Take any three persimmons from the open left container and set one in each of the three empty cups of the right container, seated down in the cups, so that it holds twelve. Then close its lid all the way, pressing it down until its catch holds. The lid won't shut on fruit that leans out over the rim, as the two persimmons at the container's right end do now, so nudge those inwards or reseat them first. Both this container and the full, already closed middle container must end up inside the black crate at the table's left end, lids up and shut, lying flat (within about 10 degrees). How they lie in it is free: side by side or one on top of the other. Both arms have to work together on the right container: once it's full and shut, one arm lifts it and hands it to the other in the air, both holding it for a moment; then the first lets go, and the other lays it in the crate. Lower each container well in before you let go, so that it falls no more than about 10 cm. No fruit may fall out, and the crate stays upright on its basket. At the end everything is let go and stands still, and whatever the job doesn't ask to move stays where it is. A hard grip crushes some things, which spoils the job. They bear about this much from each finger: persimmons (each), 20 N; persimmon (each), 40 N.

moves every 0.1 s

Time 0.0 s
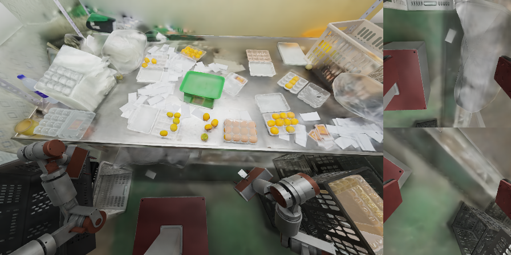C563 R566680267501597525577483562084e598668207 L351690284502600502501498600084e376664225

R500500500500520505480
R501501499500541510480 L498501499
R500502499501546512491 L498501499
R500502499501546512500
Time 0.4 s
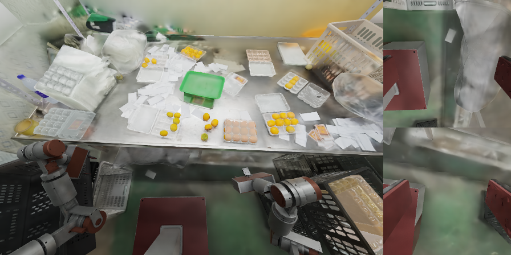C563 R566680268502597526599496509066e590671208 L351690284502600502501498600084e376664225

R500502499500546513500e478509499
R500502499500546513500e480507500
R501502499500546512500
R499502499500546512500
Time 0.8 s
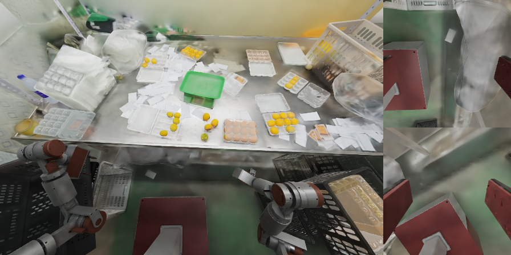C563 R566680268501597525581514442065e579675208 L351690284502600502501498600084e376664225

R499501499500525507500
R500501499500505501500
R502502499
R501502499
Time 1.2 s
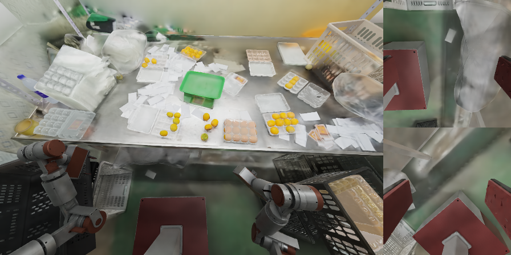C563 R565680267501597525571517432065e574676208 L351690284502600502501498600084e376664225

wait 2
R501501503501501501500e500500499
R499501511504504502500e497502498
R498501521507507503500e493503496
R497500529511510505500e489505493
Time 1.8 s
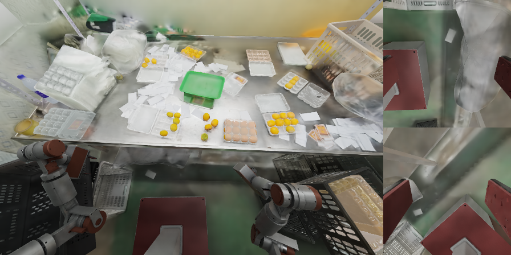C563 R565680274500594534566525429065e573677206 L351690284502600502501498600084e376664225

R498499536514513507500e486506490
R499498541515515509500e484507489
R501495543517516510500e482507488
R504493542518518510500e481508485
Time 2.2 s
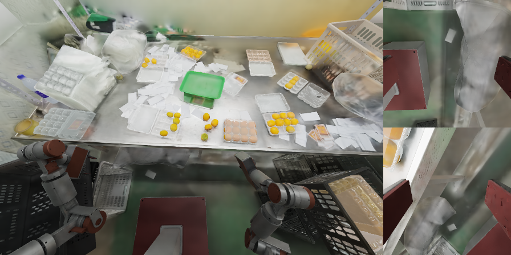C563 R565677292498583556543551425065e566680201 L351690284502600502501498600084e376664225

R508492539518519511500e480507485
R511491536517518511500e481506485
R513490531516517511500e482505486
R514490525515515510500e483504486
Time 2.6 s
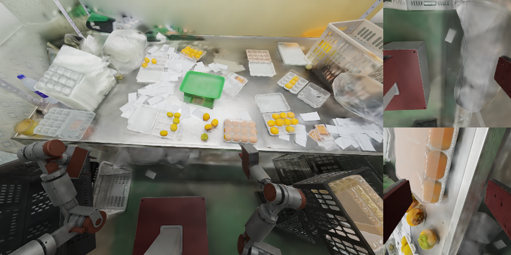C563 R569673305502568573516572432065e559682196 L351690284502600502501498600084e376664225

R515491520514514509500e485504487
R513493515511512507500e487503489
R510496509508508505500e491502492
R506497505505504503500e495501495
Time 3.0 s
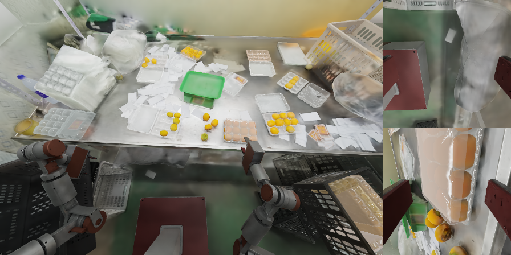C563 R575670312509555583496583445065e554683191 L351690284502600502501498600084e376664225

R503500501e498500499
hold
hold
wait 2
R501508510e499499504
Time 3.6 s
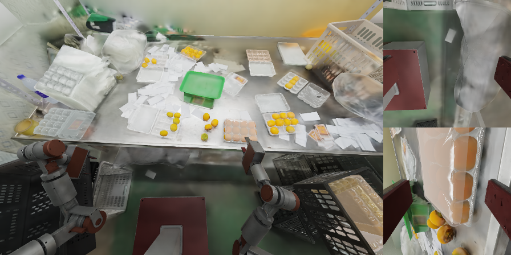C563 R575671313509555583495584446065e553683191 L351690284502600502501498600084e376664225

R503525530e499498510
R503538543e500497513
R502532535e500497512
R501514515e500498506
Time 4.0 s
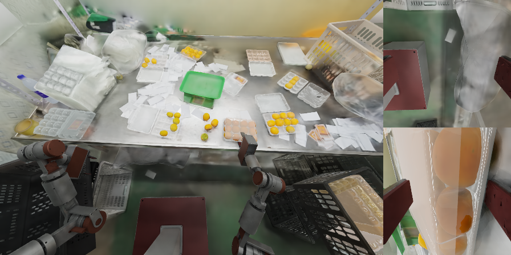C563 R577683326509555583494584445064e553682194 L351690284502600502501498600084e376664225

R501504502
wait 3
R500500501e500499502
R500500503e500499504
R500500503e500499504
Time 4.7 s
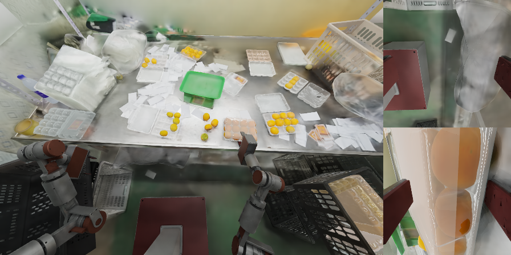C563 R577683327509555583494584446064e553682195 L351690284502600502501498600084e376664225

Re500499503
hold
hold
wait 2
R500500500500500501460
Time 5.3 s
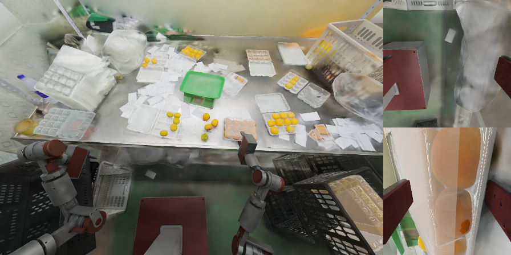C563 R577683328509555583494584445061e553682195 L351690284502600502501498600084e376664225

R500500500500500501460
R500500500500500500460
R500500500500500500460
R500500500500500500460
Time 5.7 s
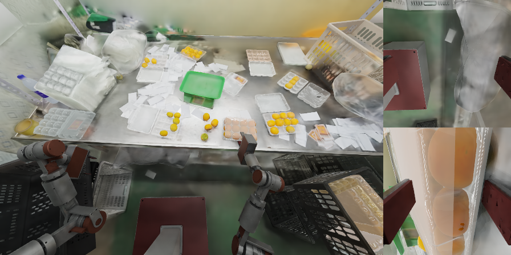C563 R577683328509555583494584445059e553682196 L351690284502600502501498600084e376664225

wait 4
R500497499498500500490
R500494497497500500490
R500494496496500500490
R500495496496500501490
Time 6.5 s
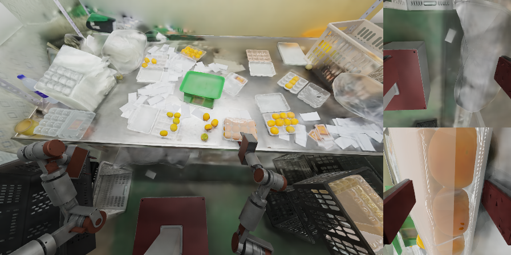C563 R576682326508559580494581441059e553681198 L351690284502600502501498600084e376664225

R499494497497500501490
R499495497497500500490
R500497499
hold
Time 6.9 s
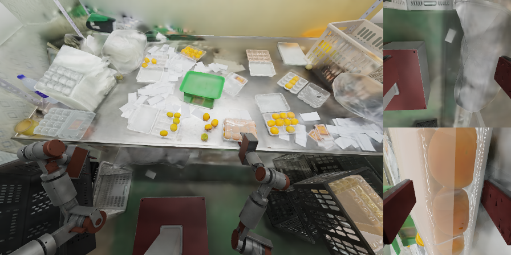C563 R575681325508562578493578438058e553680201 L351690284502600502501498600084e376664225

hold
hold
R499497491498500500490e500500499
R497492472494500501490e501500499
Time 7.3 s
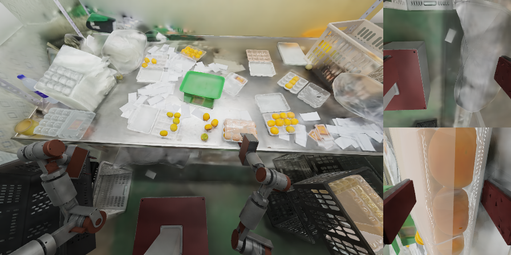C563 R575680322507564576493577436058e553680201 L351690284502600502501498600084e376664225

R495489458491500501490e501500499
R495491463492500501490e501500499
R498496483497500501490e501500499
R500499497
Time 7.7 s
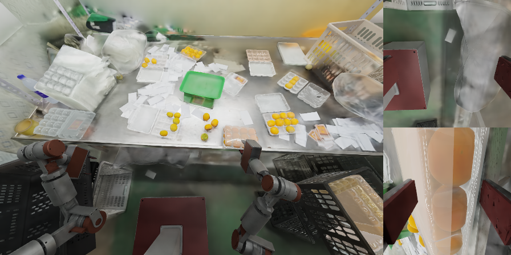C563 R573677311506570571493571430055e553680201 L351690284502600502501498600084e376664225

hold
hold
hold
R500500500500500500514
R500500500500500500512
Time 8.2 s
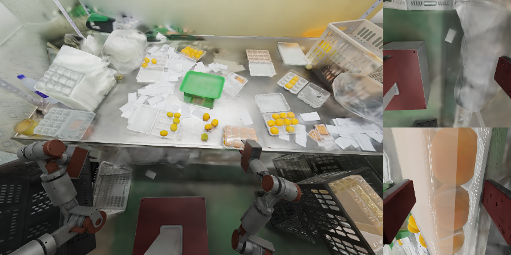C563 R574677311506570571493571430064e553680201 L351690284502600502501498600084e376664225

R500500500500500500507
hold
hold
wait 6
R500503502e499501498
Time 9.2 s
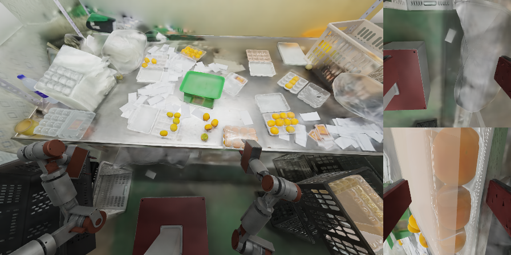C563 R574677311506570571493571430067e553680201 L351690284502600502501498600084e376664225

R501507506502500499500e498502494
R501508506e498503492
R500505502e499502495
hold
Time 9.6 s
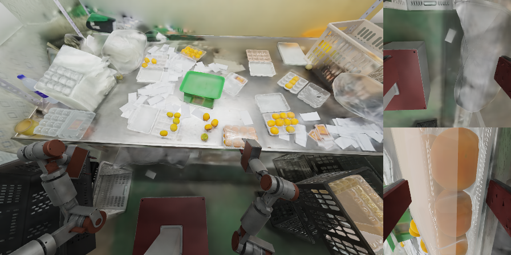C563 R575678313508568573493573432067e553681199 L351690284502600502501498600084e376664225

hold
hold
hold
R500500500500500499460
R500500500500500499460
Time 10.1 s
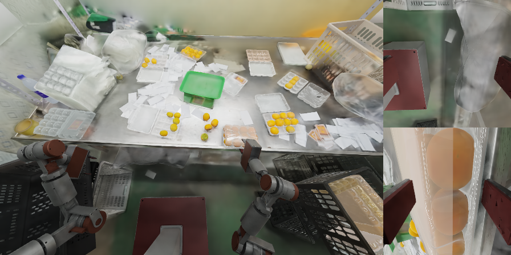C563 R575678313508568573493573432058e553681199 L351690284502600502501498600084e376664225

R500500500500500500460
R500500500500500500460
R500500500500500499460
hold
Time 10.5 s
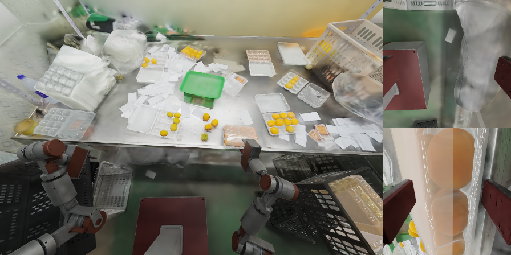C563 R575678313508568573493573432058e553681199 L351690284502600502501498600084e376664225

hold
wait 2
R499498495499500501490e500500501
R498493482496500501490e502498504
R497490473493500501490e503497508
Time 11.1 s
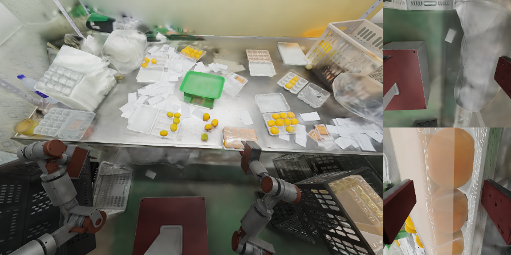C563 R573677308507571570494570429057e553681199 L351690284502600502501498600084e376664225

R498492477494500501490e503497508
R499496490e501499504
R500499498
hold
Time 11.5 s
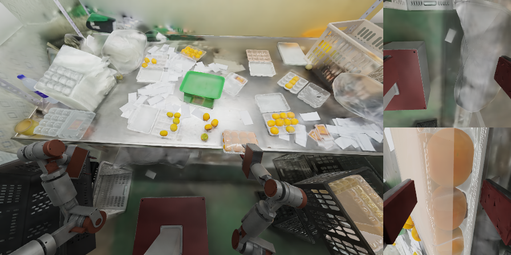C563 R573676304506574567494567426056e553680200 L351690284502600502501498600084e376664225

hold
hold
R500500501507501500529
R500500502513501499529
R500504501514500498521
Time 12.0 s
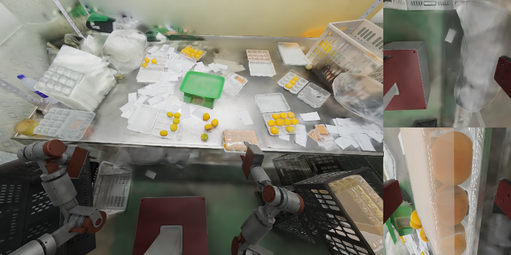C563 R574675305508565576493576436084e552683192 L351690284502600502501498600084e376664225

R500505502513500498500
R500505501509500499500
R500504501508500499500
R501503503508500499500
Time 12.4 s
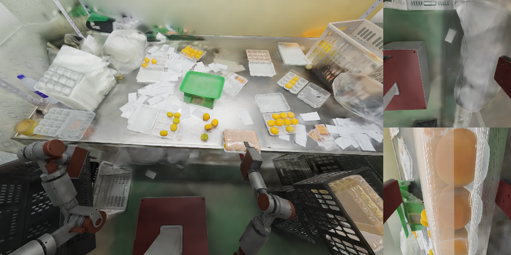C563 R574675306509552585494585448084e551685178 L351690284502600502501498600084e376664225

R500504502508500499500
R500503501506500499500
R500503501505500499500
R500502502506499499500e505501484
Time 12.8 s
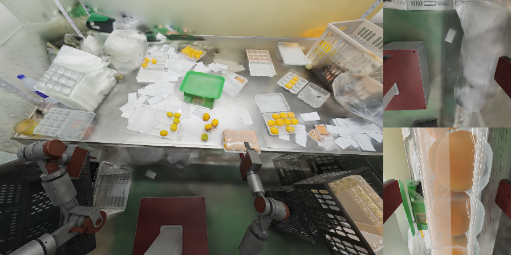C563 R574676307510543590494590457084e550686171 L351690284502600502501498600084e376664225

R500503502505499499500e505501485
R500503501504500499500
R500502502505500499500
R500502502505500499500
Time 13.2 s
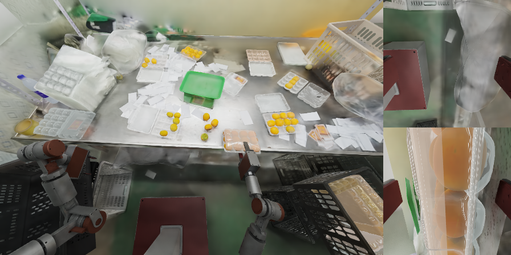C563 R574677308510536593495593464084e551686166 L351690284502600502501498600084e376664225

hold
R500502500502500499500
R500501501504500499500
R500502502504500499500
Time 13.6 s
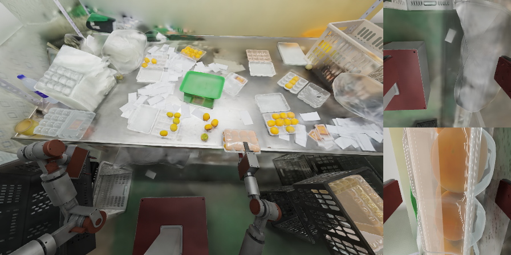C563 R574677309511532594496595469084e552686162 L351690284502600502501498600084e376664225

R500502502504500499500
R500502501505500499500
R500502501505500499500
R500502501504500499500
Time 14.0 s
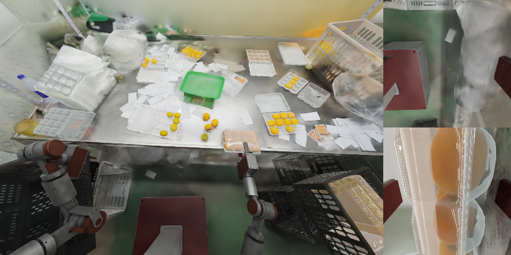C563 R574678309511525596497597475084e553686159 L351690284502600502501498600084e376664225

hold
hold
hold
hold
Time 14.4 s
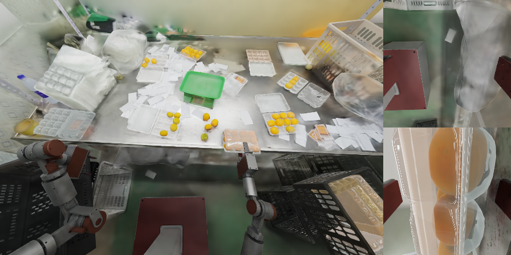C563 R574678309511524596497597476084e554686158 L351690284502600502501498600084e376664225

R500500500500500500460
R500500500500500500460
R500500500500500500460
R500500500500500500460
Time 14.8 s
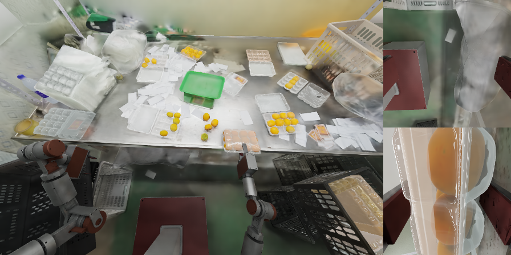C563 R574678309511524596497597476055e554686158 L351690284502600502501498600084e376664225

R500500500500500500460
R500500500500500500460
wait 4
R500487499507500500490
R500474497513500499490
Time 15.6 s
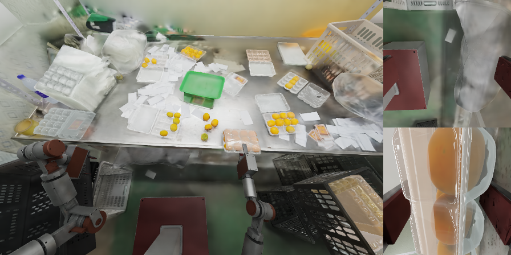C563 R574676309511518598497598482055e555685157 L351690284502600502501498600084e376664225

R493465497513498499490
R486461498511497499490
R480460501507497499490
R477461503504496500490
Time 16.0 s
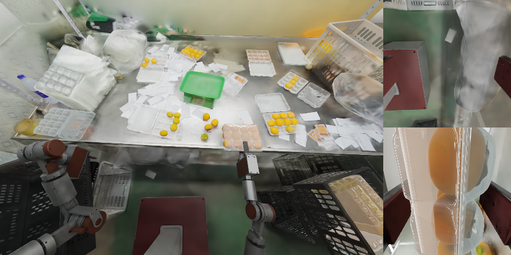C563 R568661308507506600499600494055e558685156 L351690284502600502501498600084e376664225

R475460503504495500490
R475460503504496500490
R476460503503496500490
R475460503503495500490
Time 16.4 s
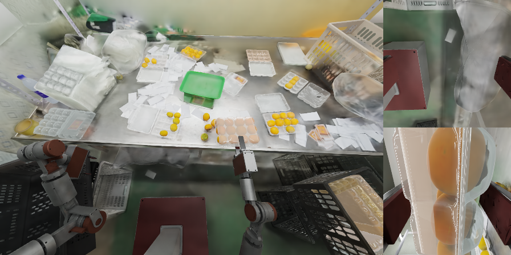C563 R557644309500501600500600499055e553686163 L351690284502600502501498600084e376664225

R476460503504495500490
R475460503504496500490
R486476502e486499516
R496492500
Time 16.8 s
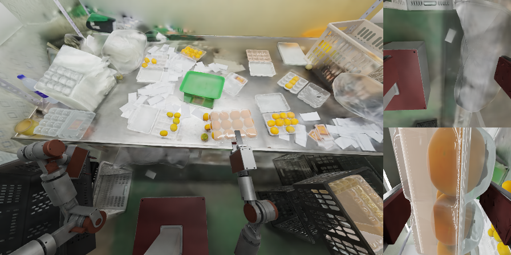C563 R549633310495497600500600503055e549686170 L351690284502600502501498600084e376664225

hold
hold
hold
R495501505500499501490e498500505
R478505519499497505490e492499516
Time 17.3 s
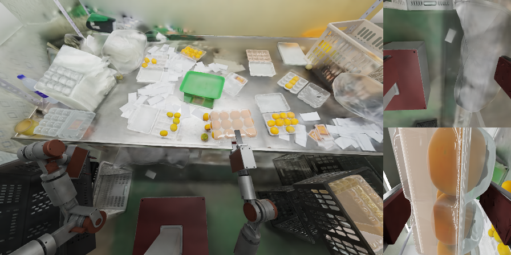C563 R548634312495498600498600502055e548686173 L351690284502600502501498600084e376664225

R453509536497495508490e485497531
R426508548497493509490e479494544
R405503552497491508490e474489551
R385496552498488505490e471483558
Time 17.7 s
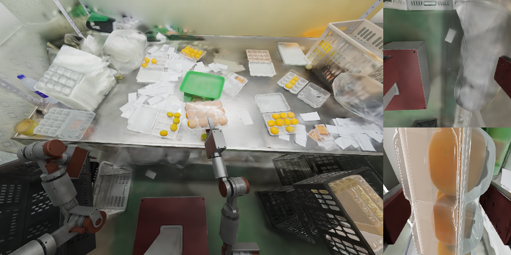C563 R514637332483502599486599495055e539682190 L351690284502600502501498600084e376664225

R372488544499487501490e470478560
R371484534501488497490e470473558
R377479523504489494490e472470553
R392480515505491492490e475469547
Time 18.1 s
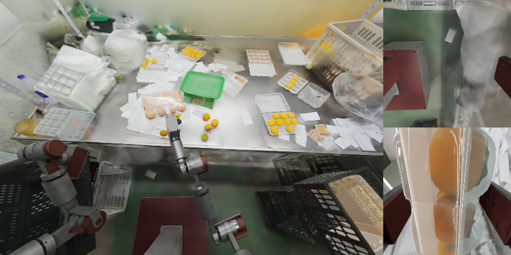C563 R461632344467502594491599494055e527672212 L351690284502600502501498600084e376664225

R413480508506493492490e479471538
R437484504506495493490e485477528
R465489502504498495490e491486516
R487494501502499498490e496494506
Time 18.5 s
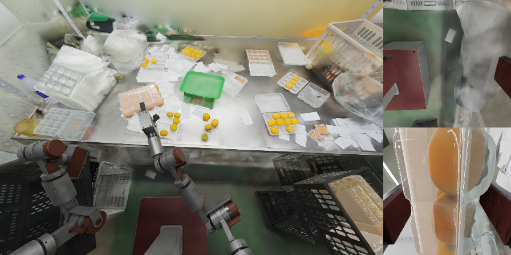C563 R439627345461499592499600501055e521663222 L351690284502600502501498600084e376664225

R498498500
hold
hold
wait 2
L502499502501502499500e499500501
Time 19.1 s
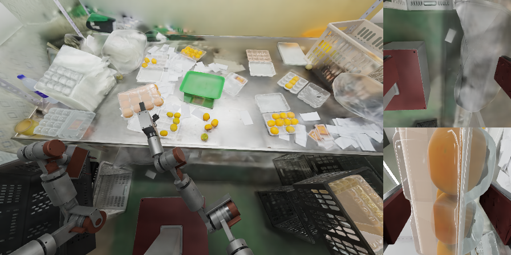C563 R438627345461499592499600501055e521663222 L351690284502600502501498600084e376664225

L506497508503506496500e497498503
L511494515505512492500e495495507
L516489522508518488500e492493511
L521482527511522486500e489491513
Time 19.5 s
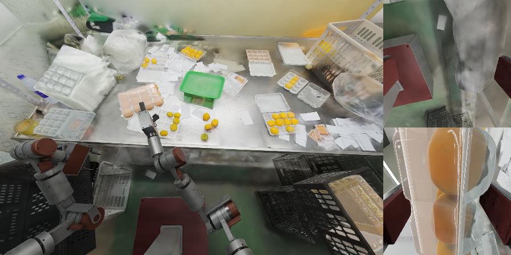C563 R438627345461499592499600501055e521663222 L357687291517598509521487597084e374662228

L524476529513524485500e488490514
L525470529516525484500e488489514
L525465527518524484500e488489514
L524461523518523486500e488489513
